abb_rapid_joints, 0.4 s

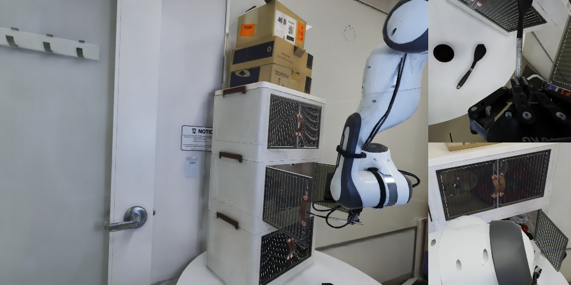R joints 5 35 -24 -140 30 200 114, 480 -300 330, 28 -45 -85, 33 -78 53, 9. Camera 152 570 628, 82 -57 -4, -57 -82 5
MoveAbsJ [5.0,35.2,-23.9,-140.4,29.6,200.1,114.0], vmax, fine, tool0;
g_MoveTo 8.6;

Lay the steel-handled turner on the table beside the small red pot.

MoveAbsJ [4.6,36.9,-18.3,-145.9,31.2,204.4,118.1], vmax, fine, tool0;
g_MoveTo 0.5;
